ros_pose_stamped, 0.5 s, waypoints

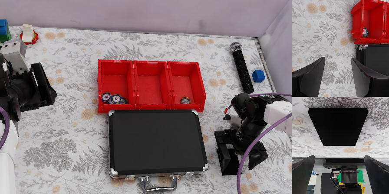R 201 -272 43, -26 1 -97, -1 -100 -1, 91. L 375 301 205, 71 -30 -64, -2 -92 40, 50. Camera 0 198 868, 47 -21 -86, -11 -98 18
right_pose: {position: {x: 0.2007, y: -0.2725, z: 0.0426}, orientation: {x: -0.992, y: 0.007, z: 0.129, w: 0.003}}
right_gripper: {position: 0.0905}
left_pose: {position: {x: 0.3748, y: 0.3009, z: 0.2047}, orientation: {x: 0.903, y: 0.068, z: 0.376, w: 0.194}}
left_gripper: {position: 0.0504}

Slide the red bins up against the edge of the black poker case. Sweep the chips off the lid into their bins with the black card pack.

right_pose: {position: {x: 0.2009, y: -0.2717, z: 0.1250}, orientation: {x: -1.000, y: 0.006, z: -0.025, w: 0.003}}
right_gripper: {position: 0.0910}
left_pose: {position: {x: 0.3747, y: 0.3007, z: 0.2045}, orientation: {x: 0.903, y: 0.068, z: 0.376, w: 0.195}}
